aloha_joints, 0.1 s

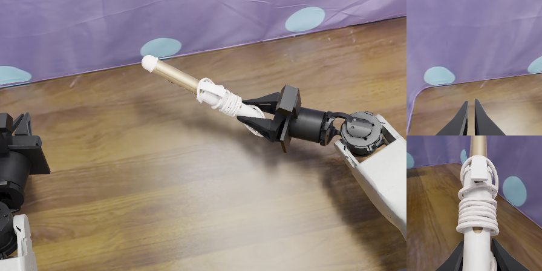R joints 8 -26 12 104 -12 -8 40, 513 -99 102, 54 81 -24, 84 -54 5, 27. L joints -13 21 4 -117 19 34 9, 562 281 177, 91 -22 -35, -23 -97 1, 7. Camera 174 71 966, 34 -9 -94, -25 -97 0
[-0.228, 0.359, 0.072, -2.042, 0.323, 0.590, 0.156, 0.08, 0.147, -0.455, 0.212, 1.815, -0.205, -0.135, 0.706, 0.31]

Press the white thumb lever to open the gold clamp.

[-0.228, 0.359, 0.072, -2.042, 0.323, 0.590, 0.156, 0.08, 0.112, -0.434, 0.324, 1.831, -0.260, -0.162, 0.499, 0.00]
